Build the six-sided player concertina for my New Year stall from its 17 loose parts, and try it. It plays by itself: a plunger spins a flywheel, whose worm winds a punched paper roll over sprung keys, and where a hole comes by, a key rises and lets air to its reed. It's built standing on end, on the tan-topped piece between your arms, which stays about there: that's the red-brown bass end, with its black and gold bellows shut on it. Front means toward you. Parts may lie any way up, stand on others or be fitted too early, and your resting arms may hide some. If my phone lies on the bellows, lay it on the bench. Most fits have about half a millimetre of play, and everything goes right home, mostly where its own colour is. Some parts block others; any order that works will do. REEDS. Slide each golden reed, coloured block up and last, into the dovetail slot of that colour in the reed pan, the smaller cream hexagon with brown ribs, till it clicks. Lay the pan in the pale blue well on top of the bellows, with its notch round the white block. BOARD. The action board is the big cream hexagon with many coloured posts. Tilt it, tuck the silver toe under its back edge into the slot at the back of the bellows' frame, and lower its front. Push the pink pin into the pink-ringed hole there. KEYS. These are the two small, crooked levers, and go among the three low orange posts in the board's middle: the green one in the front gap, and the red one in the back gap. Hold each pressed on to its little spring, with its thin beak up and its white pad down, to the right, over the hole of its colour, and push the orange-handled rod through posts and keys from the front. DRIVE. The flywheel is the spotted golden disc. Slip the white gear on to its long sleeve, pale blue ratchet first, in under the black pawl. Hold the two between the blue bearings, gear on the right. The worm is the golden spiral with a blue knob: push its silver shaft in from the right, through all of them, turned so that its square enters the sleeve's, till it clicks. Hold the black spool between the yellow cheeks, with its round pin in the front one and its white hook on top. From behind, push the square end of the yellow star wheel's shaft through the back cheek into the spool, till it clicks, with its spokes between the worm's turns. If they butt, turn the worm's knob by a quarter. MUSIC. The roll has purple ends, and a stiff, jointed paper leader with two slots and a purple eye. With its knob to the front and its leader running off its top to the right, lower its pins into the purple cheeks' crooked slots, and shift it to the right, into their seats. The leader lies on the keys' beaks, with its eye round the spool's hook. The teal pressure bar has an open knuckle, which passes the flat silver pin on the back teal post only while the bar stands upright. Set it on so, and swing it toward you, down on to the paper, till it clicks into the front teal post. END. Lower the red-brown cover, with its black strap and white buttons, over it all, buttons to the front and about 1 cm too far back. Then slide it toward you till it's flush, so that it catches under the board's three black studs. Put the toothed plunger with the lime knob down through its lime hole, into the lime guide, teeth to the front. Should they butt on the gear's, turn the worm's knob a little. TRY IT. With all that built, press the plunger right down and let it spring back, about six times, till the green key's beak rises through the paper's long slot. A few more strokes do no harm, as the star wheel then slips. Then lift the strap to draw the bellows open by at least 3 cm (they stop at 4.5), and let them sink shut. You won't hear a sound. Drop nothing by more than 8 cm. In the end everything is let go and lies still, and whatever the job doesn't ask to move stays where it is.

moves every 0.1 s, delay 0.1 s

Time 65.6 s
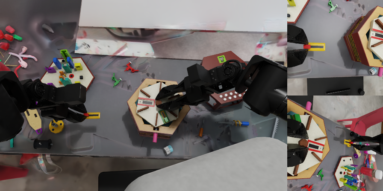C572 R511692309423563490486499599019e619625257 L453699300538593500501499400010e389599235

L520491512501502499492
L525491513500503500492
L534487518501505500492
L520491513
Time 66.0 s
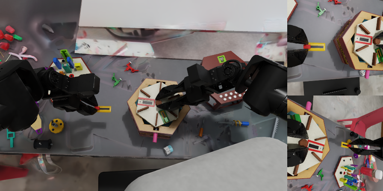C572 R511692309423563490486499599019e619625257 L463695305538592498497499400010e393603241

L520495511501503501492
L521497511500503502492
L527496511500504501492
L520498509500503501492
